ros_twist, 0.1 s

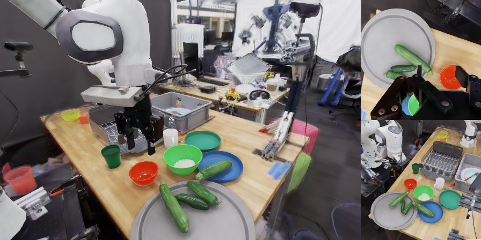R 372 -126 232, -9 -8 -99, -45 89 -3, 65. Camera 238 -521 502, 50 75 -43, 81 -58 -5

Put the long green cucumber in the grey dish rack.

twist: {linear: {x: 0.060, y: -0.074, z: -0.153}, angular: {x: 0.09, y: -0.04, z: 1.29}}
gripper: {position: 0.066}
